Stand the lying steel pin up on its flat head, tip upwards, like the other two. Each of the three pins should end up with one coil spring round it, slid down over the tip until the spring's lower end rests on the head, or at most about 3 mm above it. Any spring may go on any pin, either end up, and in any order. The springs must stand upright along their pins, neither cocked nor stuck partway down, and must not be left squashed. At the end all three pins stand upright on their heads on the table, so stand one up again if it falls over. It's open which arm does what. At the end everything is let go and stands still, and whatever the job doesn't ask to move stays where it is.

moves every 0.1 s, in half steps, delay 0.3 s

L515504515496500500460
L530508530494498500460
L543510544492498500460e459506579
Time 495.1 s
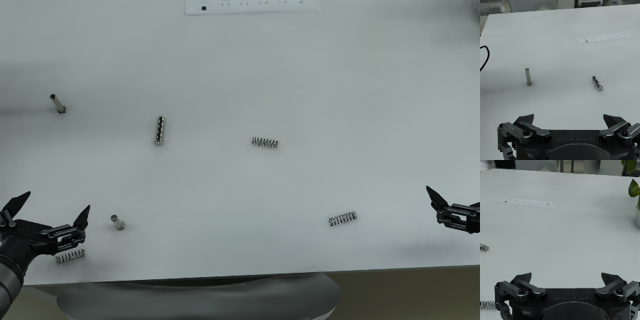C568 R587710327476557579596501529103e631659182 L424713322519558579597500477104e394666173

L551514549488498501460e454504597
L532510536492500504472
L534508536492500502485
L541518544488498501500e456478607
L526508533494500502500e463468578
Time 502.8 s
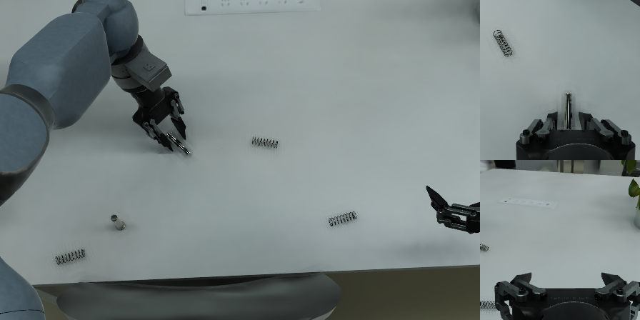C568 R587710327476557579596501529103e631659182 L469740355527593474432500427033e430624299

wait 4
L500490502502500502500
L498482502504500502500
L498472500513500513500
L498470496522500525500
L515468483524504525500e481420485
L515476475522504525500e487436485
L517482475522502525500
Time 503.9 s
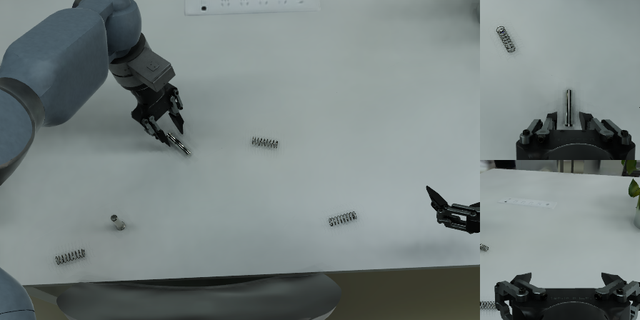C568 R587710327476557579596501529103e631659182 L468736357520596482433500426034e428617298

L519484479522504525500
L513490479520504525500
L509494481520502525500
L507498486513502515500e508492500
L507502488515502517500e508502504
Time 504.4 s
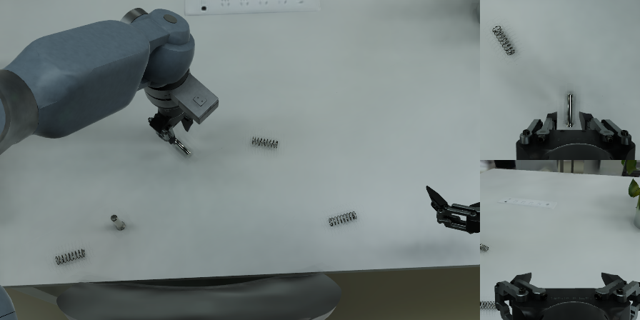C568 R587710327476557579596501529103e631659182 L471730354497600504432501427034e429600296

L502504492521500523500
L513506487519504521500
L504506492515502519500
L498504496509500512500e512510505
L502504498e494512502
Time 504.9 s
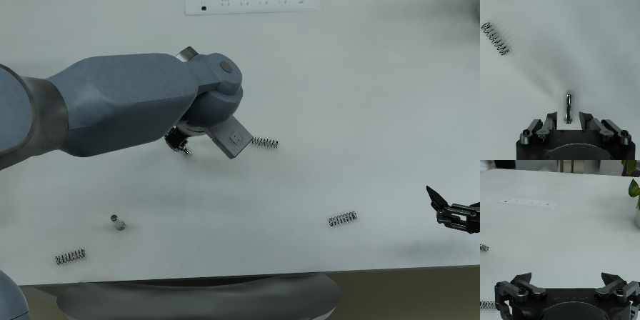C568 R587710327476557579596501529103e631659182 L472730353478595521432500427034e435597297

L498504498
hold
hold
hold
hold
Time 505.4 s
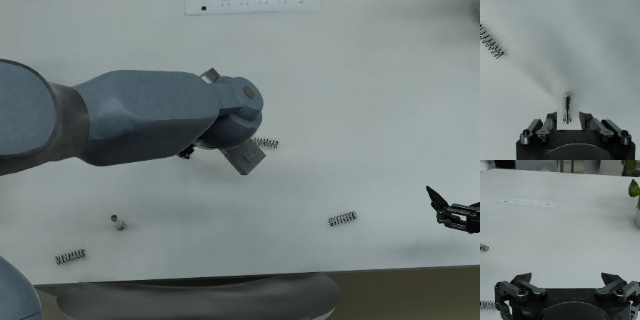C568 R587710327476557579596501529103e631659182 L472731352471592527431500427034e438599298

L504520496
L507542490500502500500
L504546492
L494538502e486540507
L492524508e482536503
L496520502
L500508504500500498466
L500502504500500498466
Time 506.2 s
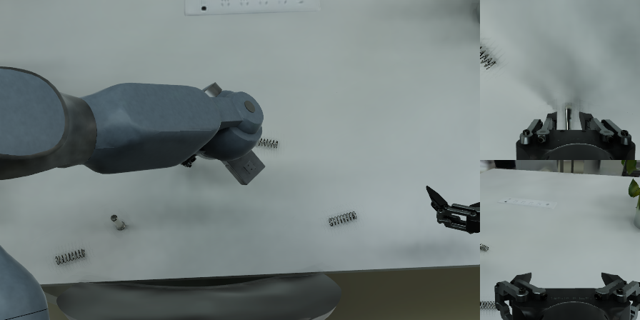C568 R587710327476557579596501529103e631659182 L472739351472592527431500428034e438605299

L498502500500500500478
L500500500500500500490
L500500500500500500490
L500500500500500500490
L500494500504496494490
